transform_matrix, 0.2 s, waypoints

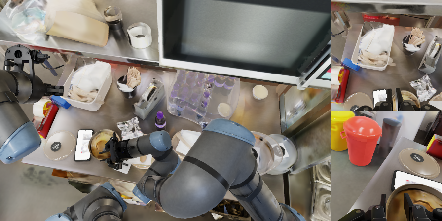R 294 303 85, -18 82 -55, 90 36 24, 28. L 387 392 442, 50 4 -87, 8 -100 0, 8. Camera 77 -6 1040, 45 8 -89, 17 -99 0
right matrix: -0.391 0.903 -0.179 0.294 0.453 0.358 0.816 0.303 0.801 0.238 -0.549 0.085; gripper: 0.028
left matrix: 0.864 0.080 0.497 0.387 0.070 -0.997 0.040 0.392 0.499 0.000 -0.867 0.442; gripper: 0.008

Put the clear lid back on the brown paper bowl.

right matrix: -0.580 0.760 -0.293 0.324 0.364 0.563 0.742 0.336 0.729 0.323 -0.603 0.093; gripper: 0.000
left matrix: 0.897 0.124 0.423 0.366 0.111 -0.992 0.055 0.410 0.427 -0.003 -0.904 0.387
